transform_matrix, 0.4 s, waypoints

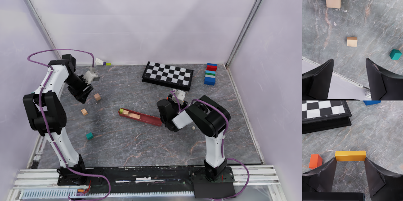R 384 -193 55, 83 -53 -20, -54 -84 1, 55. L 376 341 130, 16 -19 -97, -77 -64 -1, 59. Camera -189 -17 906, 57 -1 -82, -2 -100 0
right matrix: 0.174 -0.536 0.826 0.384 -0.094 -0.844 -0.528 -0.193 0.980 0.015 -0.197 0.055; gripper: 0.055
left matrix: 0.616 -0.771 0.164 0.376 -0.748 -0.637 -0.185 0.341 0.247 -0.009 -0.969 0.130; gripper: 0.059

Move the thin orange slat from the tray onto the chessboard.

right matrix: 0.082 -0.576 0.813 0.385 -0.071 -0.818 -0.571 -0.210 0.994 -0.011 -0.108 0.049; gripper: 0.045
left matrix: 0.615 -0.771 0.165 0.376 -0.748 -0.637 -0.185 0.341 0.248 -0.010 -0.969 0.130
